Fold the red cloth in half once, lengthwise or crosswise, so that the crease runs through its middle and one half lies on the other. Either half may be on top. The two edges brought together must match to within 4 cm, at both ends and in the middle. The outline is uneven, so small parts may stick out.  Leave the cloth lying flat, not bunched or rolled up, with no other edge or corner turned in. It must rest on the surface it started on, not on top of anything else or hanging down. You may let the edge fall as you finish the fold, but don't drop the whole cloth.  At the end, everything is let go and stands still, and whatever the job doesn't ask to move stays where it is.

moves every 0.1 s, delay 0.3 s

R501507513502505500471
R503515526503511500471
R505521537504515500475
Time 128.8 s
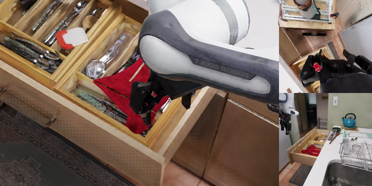C559 R514725373501596472414486450089e596634309

R507526543504518499485
R507527545505518499495
R507527545505518498500
R507527544505519498500
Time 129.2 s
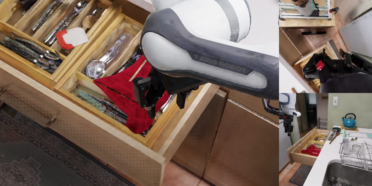C559 R514729380497597475410487458063e595633311

R506527543505519498500
R506527543505519498500
R507528542505518498500
R507529542506518498500
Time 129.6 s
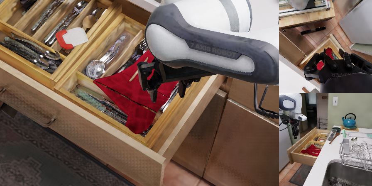C559 R515737393493598480404488475060e591633317

R507530542506518498500
R506531541505519498500
R506532540505519499500
R506532540505519499500
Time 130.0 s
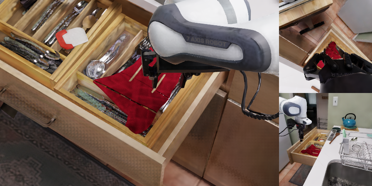C559 R516745406490599487401489492060e586633323

R506533539505518498500
R505535538505518498500
R504535538505518498500
R502537537505519499500
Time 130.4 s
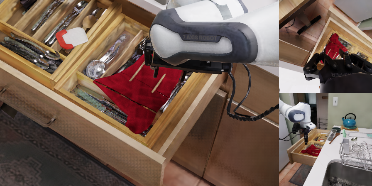C559 R518755417488599494401489510060e582634331

R502538536505519499500
R501537533504517499500
R501528526503513499500
R500524522503511499500
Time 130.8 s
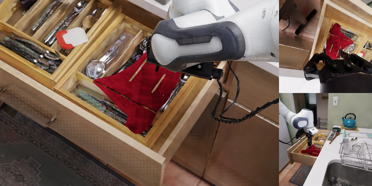C559 R519765427488599501404488527060e578636340

R499520518503510499500
R499519516503510499500
R499517513502508499500
R499515511502507499500
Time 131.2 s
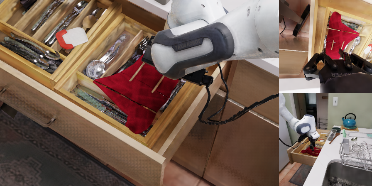C559 R519775433489599506409487539060e574639349

R498512510502506499500
R498510509502505499500
R498509509501505499500
R499508509501505499500
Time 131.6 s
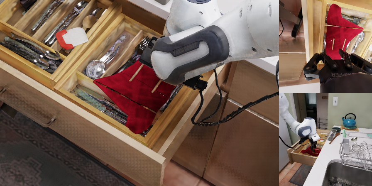C559 R519780436489599509412486546060e572641353

R499508509502504499500
R500506507502503499500
R499504505
R499502504
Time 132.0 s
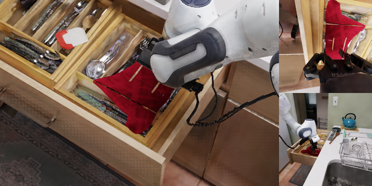C559 R519783437490599510414486549060e571643355

R500500504
R500499504
R500499504
R500500503
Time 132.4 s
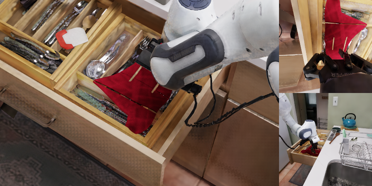C559 R519784438490599511415486550060e570644356

R500500502
hold
hold
hold
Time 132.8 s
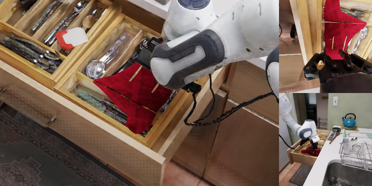C559 R519784438491599512415486551060e570644356

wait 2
R498507498500499501500
R496515496500497501500
R496521496500497502500
R496524496501498502500
R496524498
R496522498
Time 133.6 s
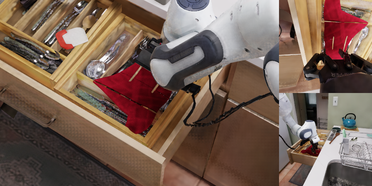C559 R518786439491599512415486551060e569645357

R493516500
R489511503
R489506504
R491506504499499500500
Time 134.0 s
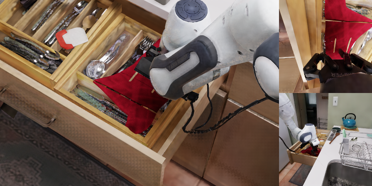C559 R518793438490599513415485550060e566648361

R493507503498499499500
R495508502
R498509501497500497500
R500510499497500496500
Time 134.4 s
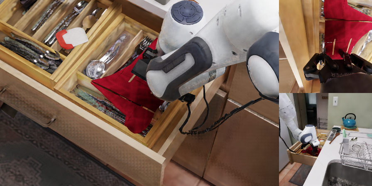C559 R515795439490599513414485549060e564650363

R501511498496500496500
R501509497497500497500
R502508497497500498500
R503506497497500498500
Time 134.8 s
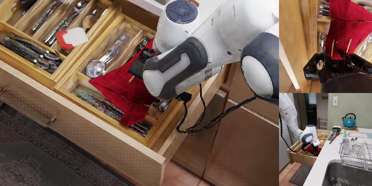C559 R514797440492599512414487549060e563651364

R503505496497500498500
R503505496
R503505496
R503505496
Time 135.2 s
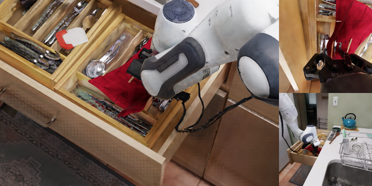C559 R514798440493599511414488549060e562652365

R502505497
R501504497
R501504498
R501504498
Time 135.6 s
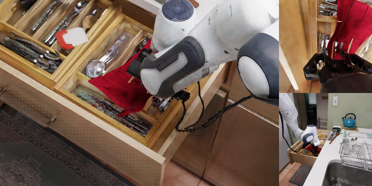C559 R514798440494599510414490549060e562652365

R498501499501500503487
R496498501503500506487
R496492500504500508478
R498488498504500509487
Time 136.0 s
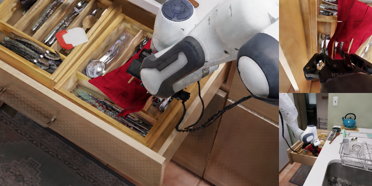C559 R514798440494599510414490549058e562652365

R499483497503500506471
R498478497502499504482
R498474495500499500466
R499473494498499498476
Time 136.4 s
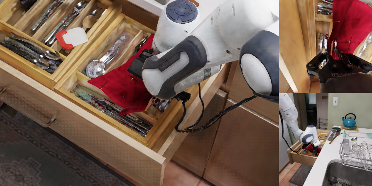C559 R514798441490599512415485550035e563652365

R496472496498499497485
R494470498498499496490
R495475499499500497490
R498480499500500499490
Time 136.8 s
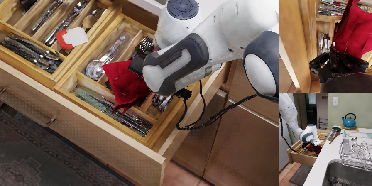C559 R514795441491599511414487550010e564650364

R500486498
R502488498
R502488498
R501488498
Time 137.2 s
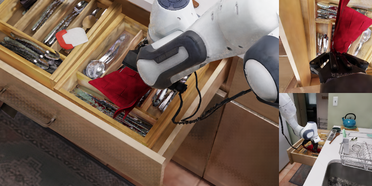C559 R512791441494599509414490550010e563649362

R501489498
R501492497
R502495496
R502499496
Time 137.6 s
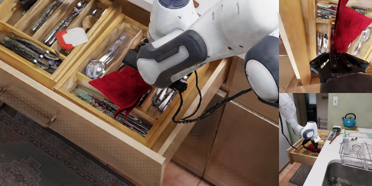C559 R512789441494599509414490550010e564649361

R501501498
hold
hold
hold
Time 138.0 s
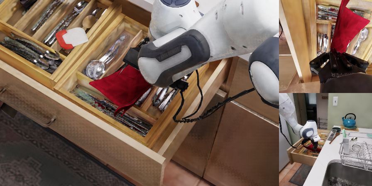C559 R513787440494599510414490550010e565647360

R499501501
R499501501
R499501501
R499501501
R499501501
R499501501
R499501501
R499501501
R499501501
R499501501
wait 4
R496492503497499495490
R492482505494498490490
R484477509491498484490
R478474515490499481490
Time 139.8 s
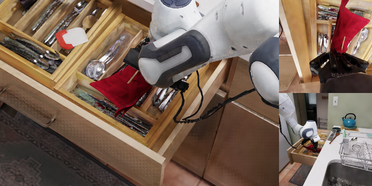C559 R513788440494599510414490549010e565647360

R473481519489499478490
R471489523489499477490
R479498521493500482490
R480506523494501483490
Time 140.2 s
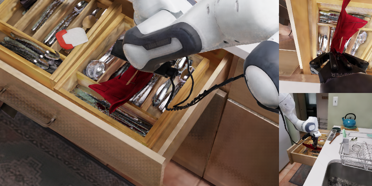C559 R509781440507600501411506546010e562649360

R484509521494502484490
R484507520494502484490
R486505518496502487490
R487506516498501489490
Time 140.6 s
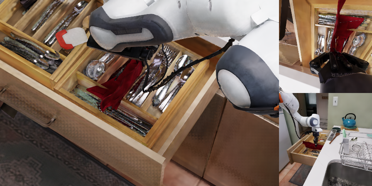C559 R501779443523597492413524543010e553658366

R490507513498501490490
R492508512498502490490
R493508511498502491490
R493508511499502491490
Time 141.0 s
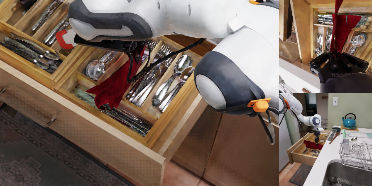C559 R497780446533594487416535541010e546668371

R493509510499501491490
R496508509500501492490
R498507507500501493490
R501506506501501495490
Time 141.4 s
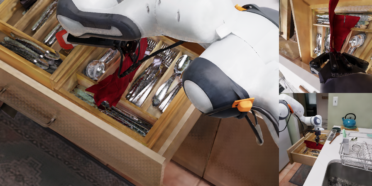C559 R495781448538591484418541540010e542676374

R503505505501502495490
R505504504501502496490
R506504504501502496490
R505504503501501496490
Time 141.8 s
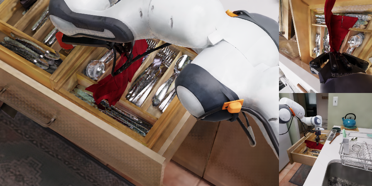C559 R492782449540590483419544539010e540681375

R503503502
hold
hold
hold
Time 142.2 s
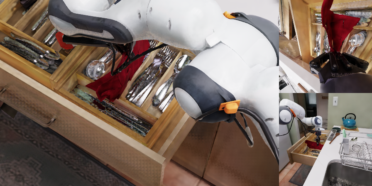C559 R494782450543589483421546540010e539683376

hold
hold
hold
R500492499500505501490
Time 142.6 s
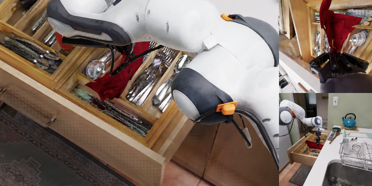C559 R494783450544588483422547541010e539685376

R501485499500509501490
R501486498499508501490
R499489498499506502490
R497492497498504503490
R496493497498503503490
R496493496498503503490
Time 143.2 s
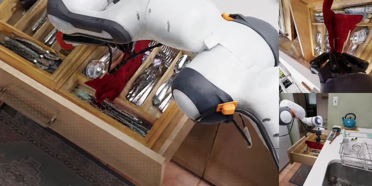C559 R495781451545588483425548545010e539685376

R496493496498502503490
R497494497498502503490
R498495497498501502490
R499496497
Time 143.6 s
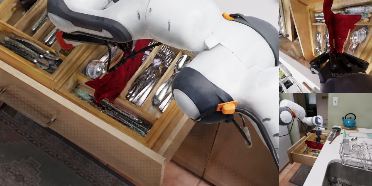C559 R495781451544588482425547547010e539685376

R499496497
R500497498
R500498498
R500498498
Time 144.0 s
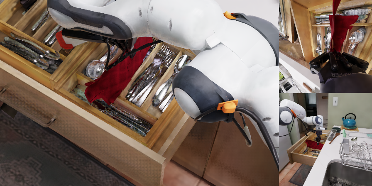C559 R494780450542588480425546548010e539685376

R500499498
hold
hold
hold
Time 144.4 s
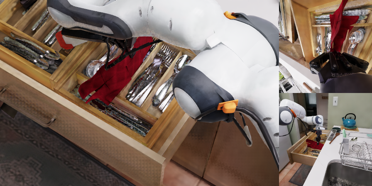C559 R494779450542589480425546548010e539684376

hold
hold
hold
hold
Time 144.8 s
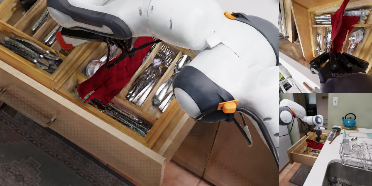C559 R494779450542589480425546547010e539684376

hold
hold
hold
hold
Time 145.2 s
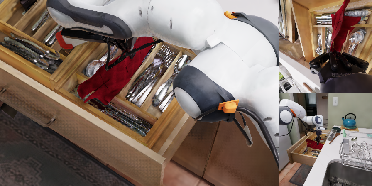C559 R494779450542588479425547547010e539684376

hold
R496503504501499501490
R493504505
R491506507502498502490
R491506508502498502490
R490508509502498502490
R490509509502498503490
R490511510503498503490
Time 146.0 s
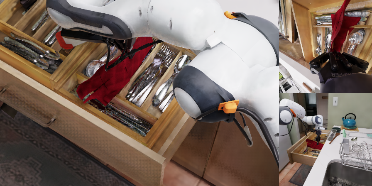C559 R493779449542589480424546546010e539684376

R490512510502499503490
R493511508
R495510507
R495509507
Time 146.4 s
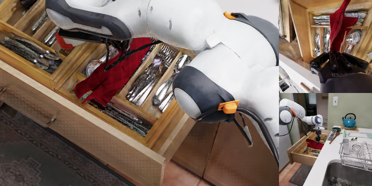C559 R491780450540590482422544546010e539684376

R495508507
R495507507
R495507507
R496507506
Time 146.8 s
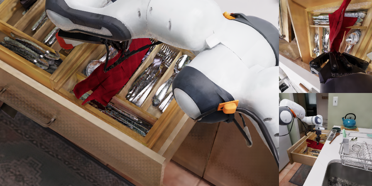C559 R491781451539590482422543546010e539684376

R497505505
R498503504
R499500503
hold
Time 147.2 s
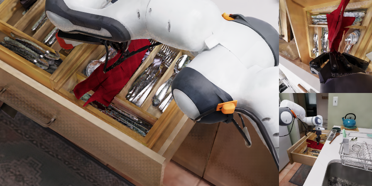C559 R490782451539590483422542545010e539685376

hold
R500499498
R500499498
R501499498
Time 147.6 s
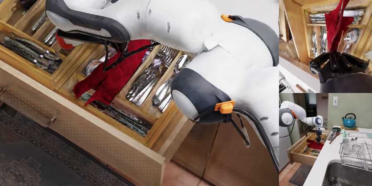C559 R490783453538591483421542546010e539687377

R501499498
R501499498
R501499498
R501499498
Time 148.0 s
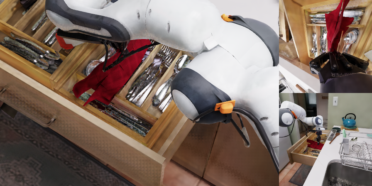C559 R489783453538591483421541546010e539687377

R501499498
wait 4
R499500500501500500520
R498500501501500501520
R495499503502500502539
R493498505502500503530
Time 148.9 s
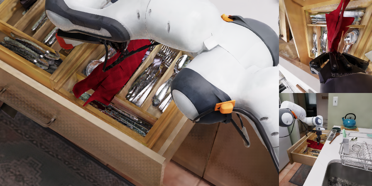C559 R490783452538591483422542546010e539687377

R489494508504500505540
R486491510504500506531
R484484511505500508540
R482477512506500509530
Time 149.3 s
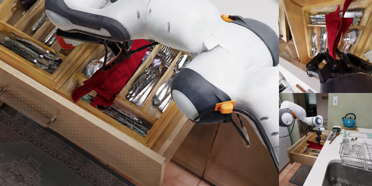C559 R489782453538591483421541546044e539687377

R484465510508500512521
R487456508509500514511
R494443502509500516500
R501433496509500517500
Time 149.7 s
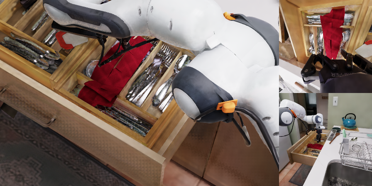C559 R484778456531594488418533547082e540684376

R506450492507500512500
R510471488504500507500
R509492487501499503500
R506505490
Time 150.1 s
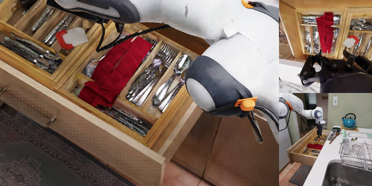C559 R479761461516599497415515550089e544672373

R503509494
R502507497
R503503497
R503499498
